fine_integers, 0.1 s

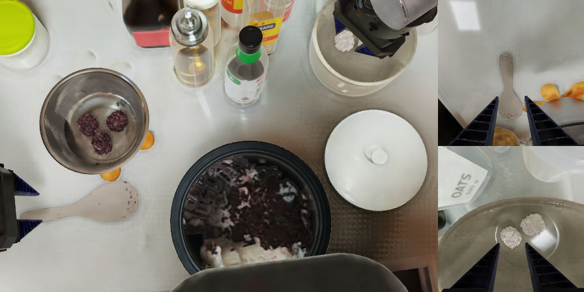R 485 -265 47, 19 4 -98, -75 -64 -17, 42. L 265 286 65, 2 -26 -97, 100 3 1, 42. Camera 159 4 956, 18 -2 -98, -13 -99 0
48495,-26484,4686,-27392,12691,-2346,4239,26493,28580,6495,20443,21093,-2575,4182

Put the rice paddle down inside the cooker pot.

48549,-26314,10557,-27380,12633,-2342,4330,25923,28412,3449,20186,21385,-2619,4192
